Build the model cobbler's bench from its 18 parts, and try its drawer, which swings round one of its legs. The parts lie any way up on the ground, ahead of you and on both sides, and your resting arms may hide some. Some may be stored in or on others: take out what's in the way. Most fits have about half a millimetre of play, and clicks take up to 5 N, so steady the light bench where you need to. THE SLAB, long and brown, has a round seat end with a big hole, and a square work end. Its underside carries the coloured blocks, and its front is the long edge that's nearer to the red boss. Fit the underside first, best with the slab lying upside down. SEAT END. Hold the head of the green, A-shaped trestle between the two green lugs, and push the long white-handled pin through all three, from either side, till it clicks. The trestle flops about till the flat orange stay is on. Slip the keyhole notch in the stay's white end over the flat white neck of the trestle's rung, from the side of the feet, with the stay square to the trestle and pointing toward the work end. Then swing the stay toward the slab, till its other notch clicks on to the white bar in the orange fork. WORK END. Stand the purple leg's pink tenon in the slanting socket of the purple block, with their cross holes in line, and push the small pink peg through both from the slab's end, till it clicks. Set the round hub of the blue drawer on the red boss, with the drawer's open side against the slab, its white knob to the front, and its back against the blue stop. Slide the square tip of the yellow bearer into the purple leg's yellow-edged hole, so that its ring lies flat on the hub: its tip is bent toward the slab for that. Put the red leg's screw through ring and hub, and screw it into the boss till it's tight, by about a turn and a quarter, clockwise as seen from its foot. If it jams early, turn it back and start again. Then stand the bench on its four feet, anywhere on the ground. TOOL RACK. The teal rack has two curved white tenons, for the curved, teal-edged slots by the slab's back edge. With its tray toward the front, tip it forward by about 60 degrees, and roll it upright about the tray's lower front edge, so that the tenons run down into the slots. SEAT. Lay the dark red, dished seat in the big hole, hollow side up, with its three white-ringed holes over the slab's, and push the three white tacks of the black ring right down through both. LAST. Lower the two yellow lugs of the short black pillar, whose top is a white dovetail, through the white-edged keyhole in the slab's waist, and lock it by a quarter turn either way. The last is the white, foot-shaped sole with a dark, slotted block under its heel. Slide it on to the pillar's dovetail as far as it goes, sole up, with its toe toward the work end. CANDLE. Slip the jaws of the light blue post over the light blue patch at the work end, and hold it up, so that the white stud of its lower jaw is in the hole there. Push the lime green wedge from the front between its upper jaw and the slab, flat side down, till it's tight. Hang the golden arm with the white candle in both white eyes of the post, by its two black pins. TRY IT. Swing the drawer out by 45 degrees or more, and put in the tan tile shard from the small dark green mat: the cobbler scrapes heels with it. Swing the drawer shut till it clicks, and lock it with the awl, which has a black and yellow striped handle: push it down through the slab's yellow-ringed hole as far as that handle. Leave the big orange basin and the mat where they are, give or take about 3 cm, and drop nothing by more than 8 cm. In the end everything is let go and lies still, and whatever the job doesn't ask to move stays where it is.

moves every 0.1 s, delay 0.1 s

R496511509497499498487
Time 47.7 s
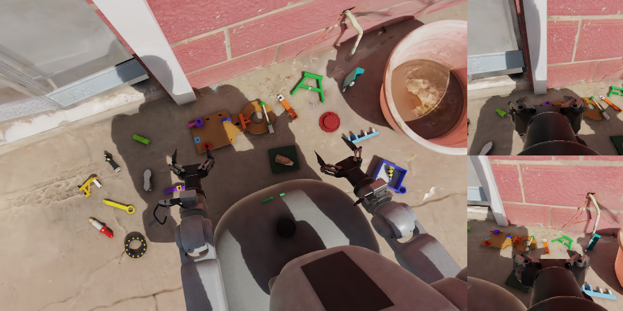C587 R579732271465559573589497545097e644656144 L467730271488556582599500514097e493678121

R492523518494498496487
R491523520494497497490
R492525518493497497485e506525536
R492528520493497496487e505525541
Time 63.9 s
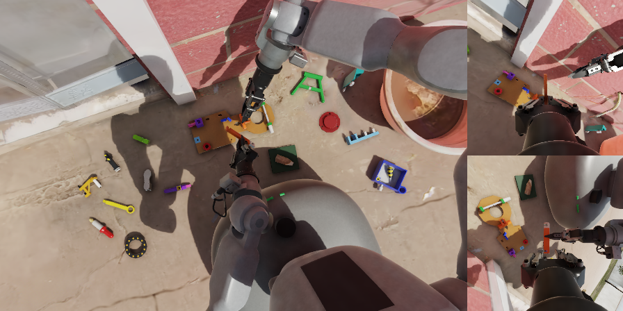C587 R509710288467574442499438422032e589600285 L507731276493571570561448559008e487685137

R505497501 L493522490490487494493
R506498502 L494521490491486494493
R506498502 L492521490491485494493e503504513
R505498502 L492522490490485493493e495504516
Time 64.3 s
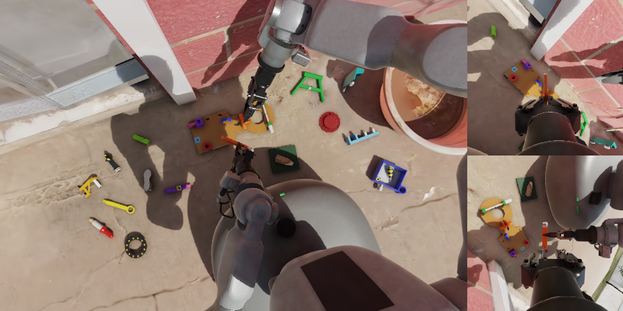C587 R510709289468575442498438421032e590598285 L505740271488582557542452577008e492687141

R505498502501500499500 L492521491490487494493
R505497502 L493522490491486493493
R506497502 L492522489491485493493e497503515
R506498501 L491523488490485494493e489503518
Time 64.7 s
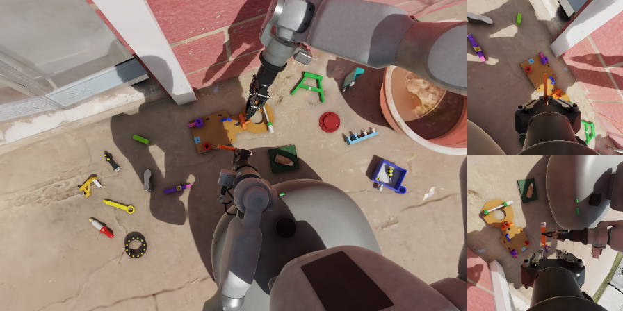C587 R512708289468576443498439421032e591597285 L503749267487590542520461590008e493688147

R506498501 L490522490490487495493
R505497502 L493522489490486493493
R505497502501500499500 L491522490490485493493e494502517
R505497502 L491522490490485494493e486501518
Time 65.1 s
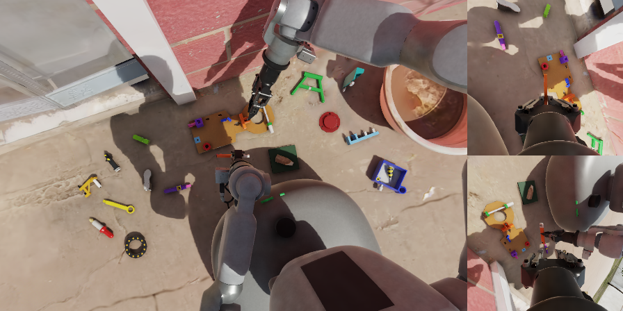C587 R513707290469576443498439420032e592596285 L501758262490596526498474597008e493689154

R506497502 L489522490490486495493
R506498502 L492523488490486494493
R506497502 L491523488490486493493e489500515
R505497501 L492522489491487494493e482499515
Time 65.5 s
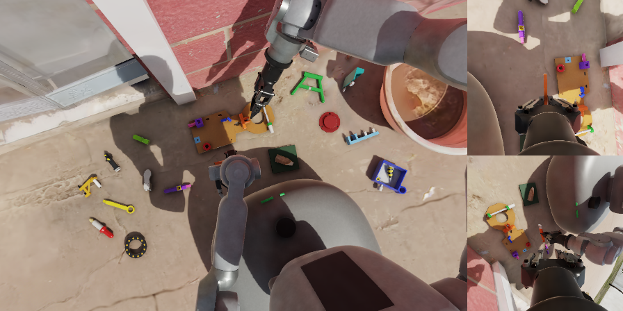C587 R515706291469576443498440420032e593595285 L499766258496599510477489597008e490690160

R505498501 L489520492493489497493
R504498501 L495517492494492497493
R503498501501500500500 L496514495496495498493e484498507
R502499501 L497511499498497499493e479497506
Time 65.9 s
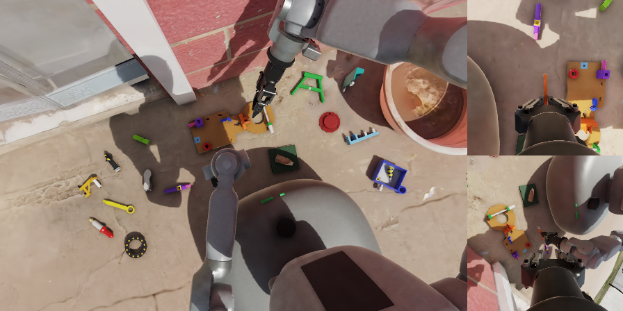C587 R516706291469576443498440420032e594595285 L497773255500600502466498594008e487690164

R502499500 L494510499
R502499500 L498509498
R502499501e497496499 L498508498
R502499501e497495499 L499508499e487497503
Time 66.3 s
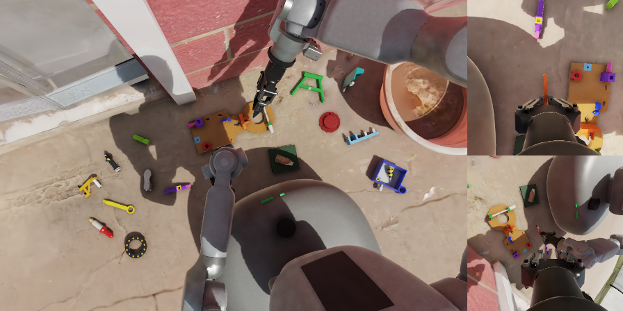C587 R517706291469577444498440420032e594594285 L496776255500600501465499593008e482689166

R503499500 L500508499499499499493e485497504
L495505499
L497502499
L498501499
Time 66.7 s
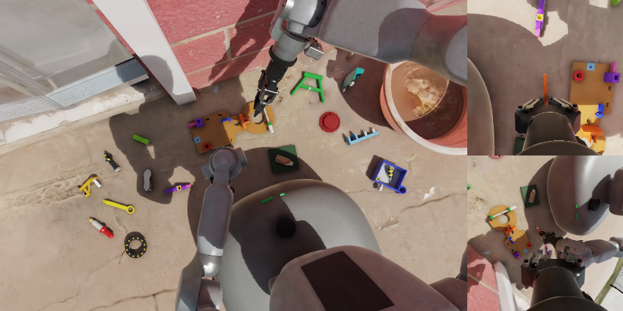C587 R517706292469577444498441420032e594593285 L497778255501600500464500593008e480689167

L498501500
hold
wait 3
L499506500
L498511500
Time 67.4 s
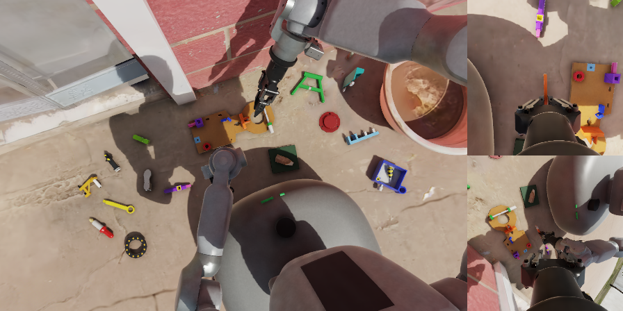C587 R517705291469577444498440420032e594593285 L496779255501600500464500593008e479689167

L499512499
L500508500
L500507500e493498503
L500507501e491498503
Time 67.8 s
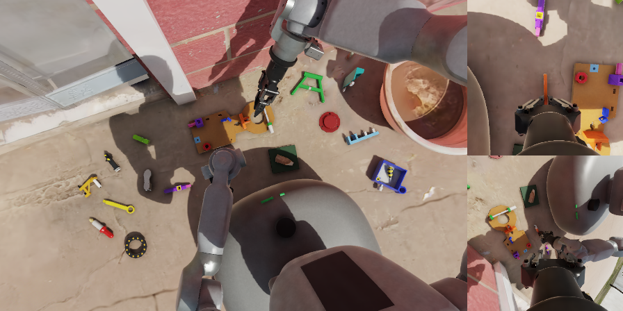C587 R517705291469577444498440420032e594593285 L496783255501600500464500593008e480689167

L497507500
L499507499
L500507499
L502504500
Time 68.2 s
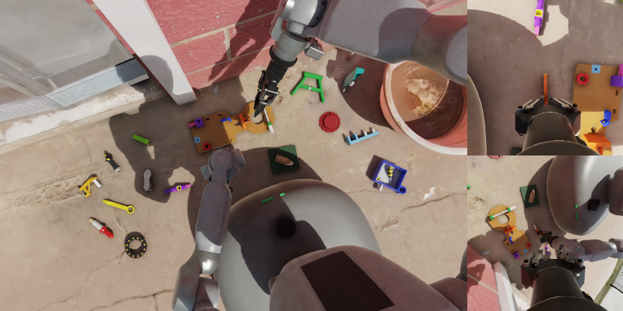C587 R517705291469577444498440420032e594593285 L495786255500600500464500593008e478688168

L502501500
L502500501
hold
hold
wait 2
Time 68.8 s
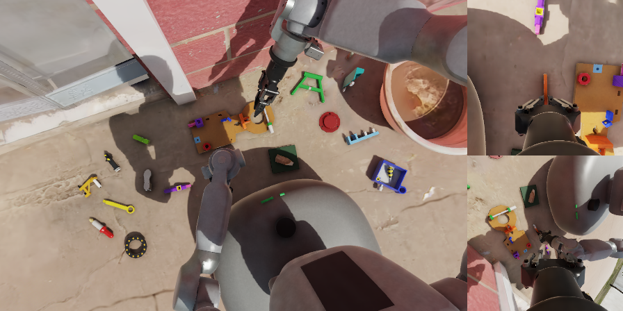C587 R517705291469577444498440420032e594593285 L495787255501600500464500593008e478688168

hold
L500500500500500500515
L500500500500500500515
L500500500500500500513
hold
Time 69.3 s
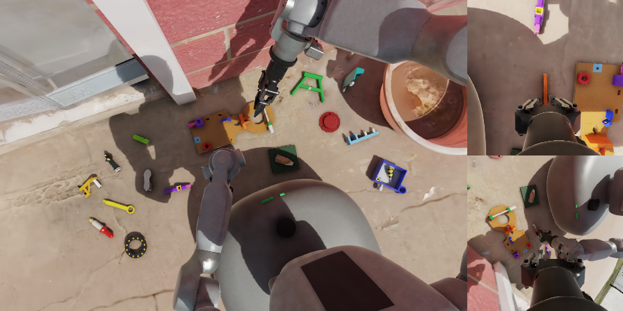C587 R517705291469577444498440420032e594593285 L495787255501600500464500593020e478688168

hold
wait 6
R510510506503500499500
R521519511505501498500
R528524514506502498500
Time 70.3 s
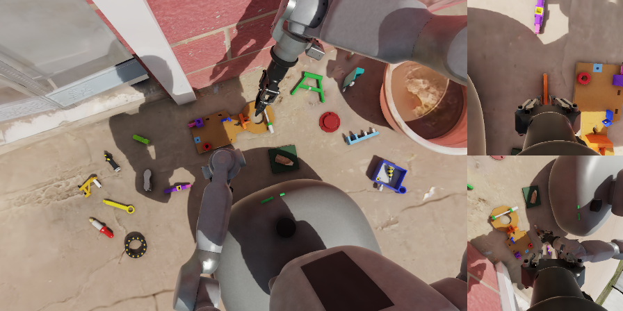C587 R519708293469579446497443418032e595593285 L495787255501600500464500593022e478688168

R518515507503502499500
R518515506503502499500
R521519510506502498500
R528524513506502498500
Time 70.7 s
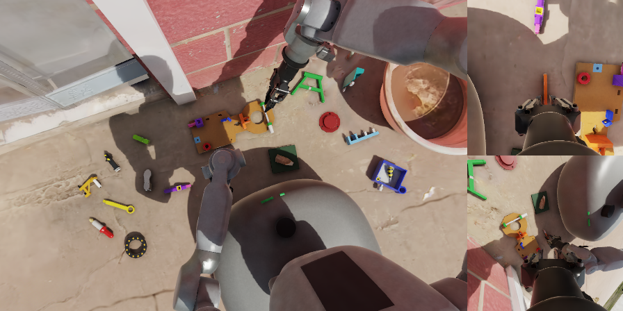C587 R527715297469583453494449414032e600593285 L495787255501600500464500593022e478688168

R517515506503501499500
R518515507503502499500
R521519511505502499500
R529524513506502498500
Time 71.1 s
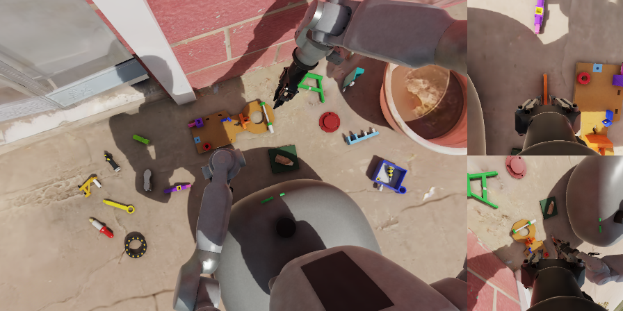C587 R535721302470586459491455411032e605594285 L495787255501600500464500593022e478688168

R518516506504501498500
R517515506504502498500
R521519510505502499500
R529524512506502498500
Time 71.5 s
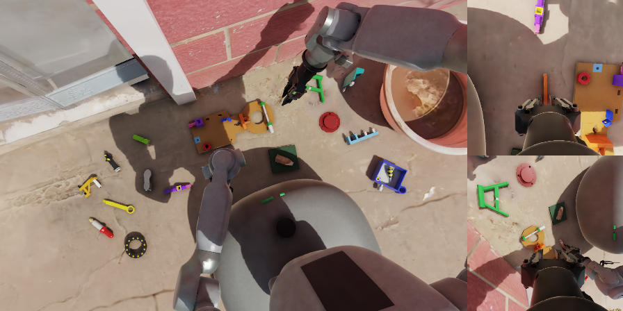C587 R544729307470590468488463408032e609596285 L495787255501600500464500593022e478688168

R519516507503501498500
R516515506503501499500
R521519512506502499500
R529524514506503498500
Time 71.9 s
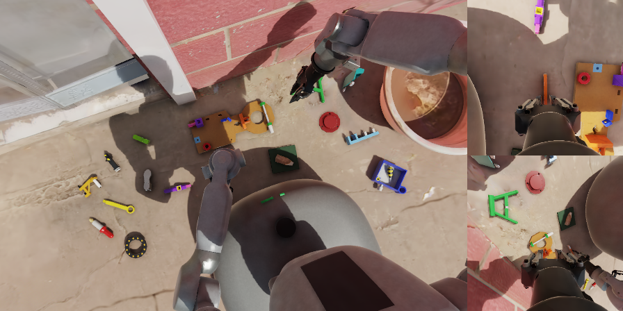C587 R551736310471592473486469406032e612598285 L495787255501600500464500593022e478688168

R519515506503502499500
R518515508504502499500
R521519513506502499500
R528525511506502498500
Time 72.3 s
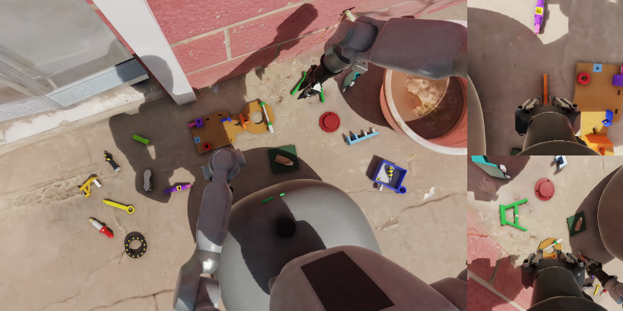C587 R559742314472594481483476405032e616601284 L495787255501600500464500593022e478688168

R519515507503501498500
R518514510503502498496
R522519515506502498500e512513497
R529524514507502498500e515516496
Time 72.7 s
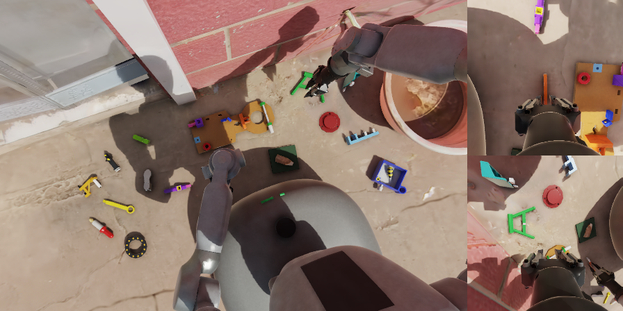C587 R567750318474596488480482404030e619604284 L495787255501600500464500593022e478688168

R517514508504502500500
R516513510504502499500
R521519514506502499500
R527522513506502498500
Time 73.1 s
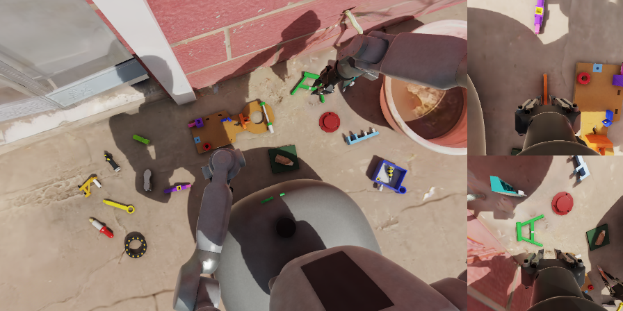C587 R575757322475597495478489403029e623609283 L495787255501600500464500593022e478688168

R520515509503502498500
R515511509503501499500
R513511509504501499500
R514512507503501499500
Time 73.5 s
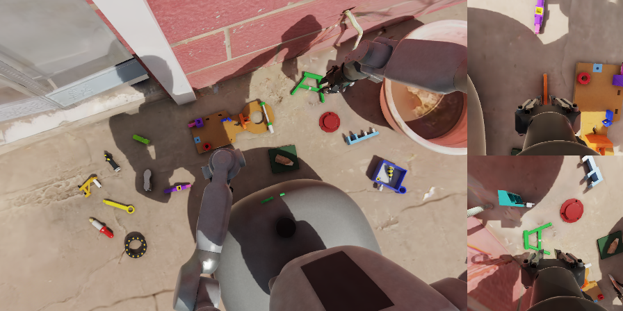C587 R583763326476597502476496403029e624613282 L495787255501600500464500593022e478688168

R512509506502501499500
R511507506502501499500
R508506505502501499500
R508506504
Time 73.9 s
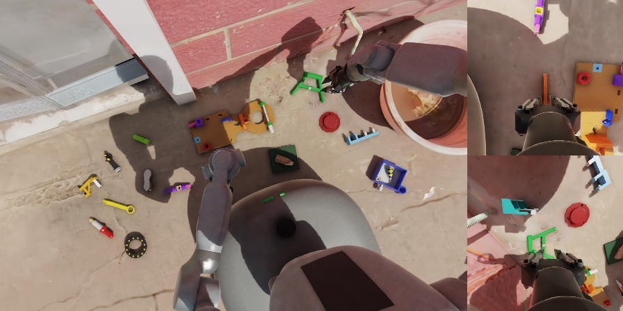C587 R586766327477597504475498403029e625615282 L495787255501600500464500593022e478688168

R507505504502500499500
R507505505
R507506503502501500500
R505504502
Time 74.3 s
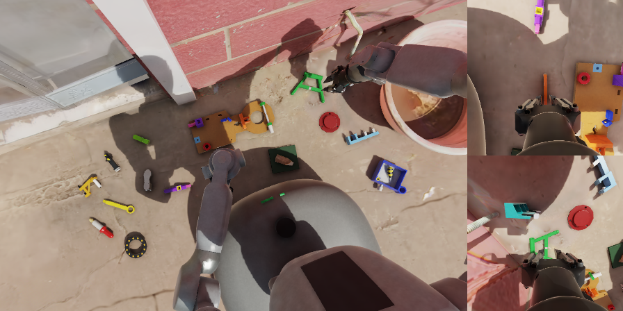C587 R588768329478597506474500403029e625617281 L495787255501600500464500593022e478688168

R503502501
R500500500
hold
L500488500
L499476500
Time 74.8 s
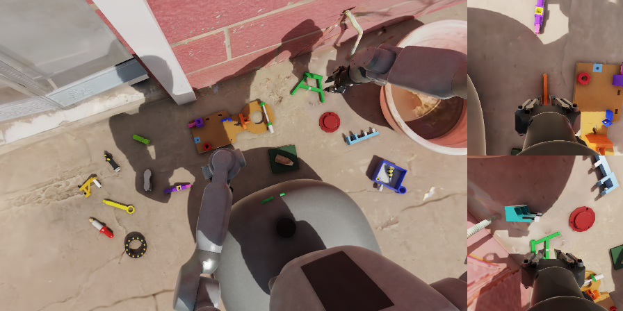C587 R590768329478597507473501404029e626617281 L496786255501600500464500593022e478688168

L497466505502502502500
L496462507503505504500
L494468515506509507500
L490475522509513510500
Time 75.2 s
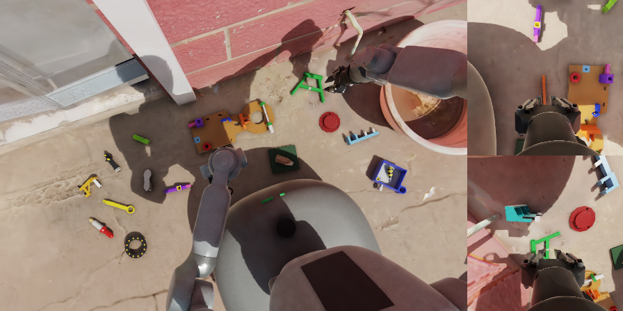C587 R589768329478597508473501404029e626617281 L494774256497600502468497595022e474687168

L490480520508514511500
L490480520507514511500
L491481520507514511500
L491482519508513511500
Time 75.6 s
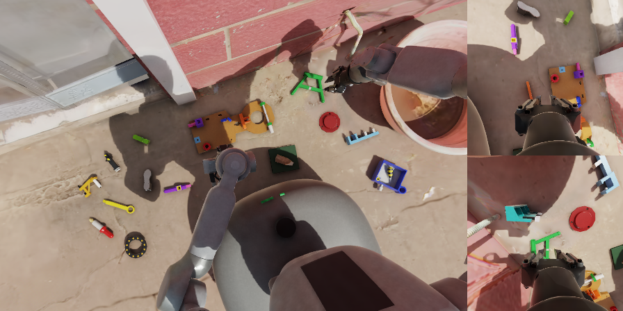C587 R589768329478597508473501404029e626617281 L489765265483597515488483598022e469685169

L492483517508513510500
L492483517507514510500
L492483517507514511500e494498498
L494483518507514511500e495498496
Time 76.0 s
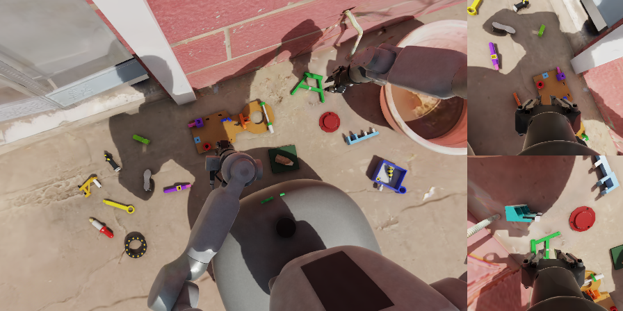C587 R589768329478597508473501404029e626617281 L485758272472591530510472595022e464684169

L497485515507514511500
L496485514508514511500
L496484514507514511500
L496485514507513511500
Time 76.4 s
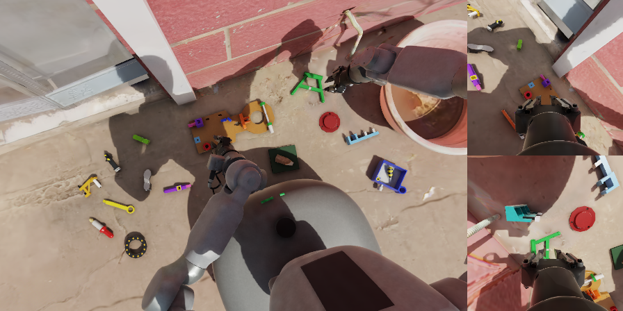C587 R589768329478597508473501404029e626617281 L482752279466582546534465588022e461682168

L498485514507513511500
L498487512507514511500
L499486513507514510500
L499487511507513511500
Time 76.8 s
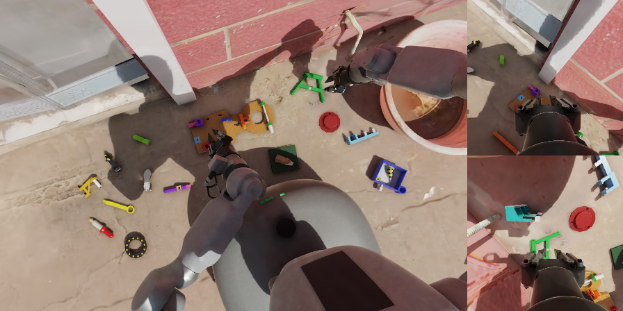C587 R590768329478597508473501404029e626617281 L481745286464569562557464573022e455679167

L500487511507513511500e491494493
L502489509506514511500e490494493
L501490508506513511500
L502491508507513511500
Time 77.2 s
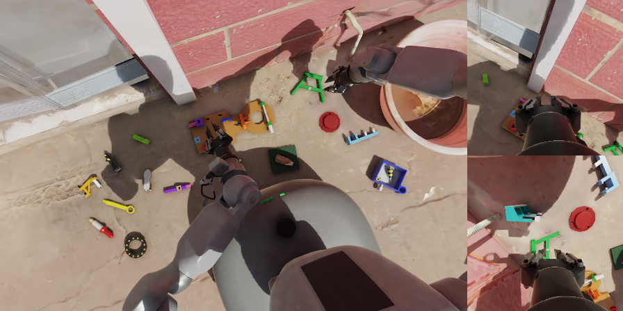C587 R590768329478597508473501404029e626617281 L481740290467558574574467559022e451677165

L502491509507514511505
L501491508506513511505
L502491507507513511500
L504491507507514511500
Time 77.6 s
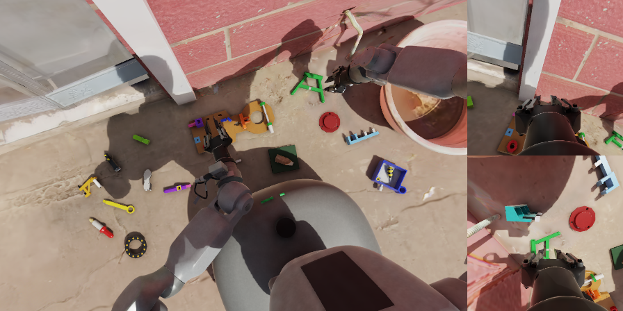C587 R590768329478597508473501404029e626617281 L483734295476542587589475537026e445673164

L503494505506513511500
L504492507507513511500
L506493505507513511500
L505494504506513511500e493494498
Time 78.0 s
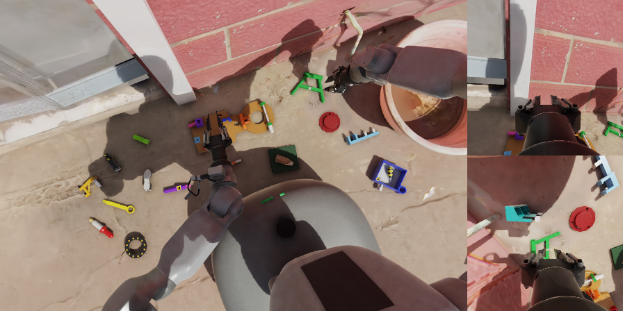C587 R590768329478597508473501404029e626617281 L485731298486531594597485519026e441670164

L506494504506513511500e494495498
L505495504507512511500
L502498502504507507500
L499502500
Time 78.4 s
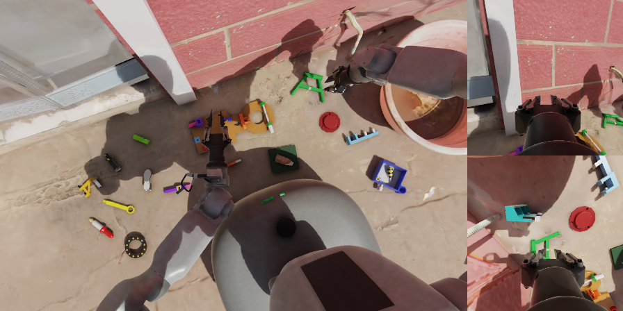C587 R590768329478597508473501404029e626617281 L488728300499521598600499502026e439667164

hold
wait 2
L505498501503506505500
L509494503506511509500
L507495503507512511500
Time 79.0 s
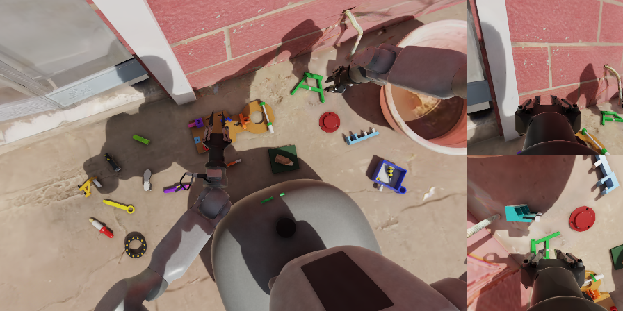C587 R590768329478597508473501404028e626617281 L490727300506516598600506493026e438666165

L508495502507513511500
L510497502506513511500
L509497502506512511500
L511496501507513511500
